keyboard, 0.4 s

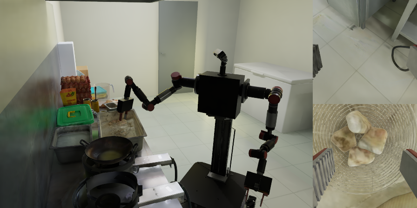R -257 724 1663, -21 98 -5, 48 14 87, 53. L 559 993 1080, -38 66 -65, -86 0 51, 70. Base. Head -56 41. Camera 901, 0 34 94, 100 0 0

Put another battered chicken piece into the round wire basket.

R> d7 r29 w7 i5 q29 j13 z15
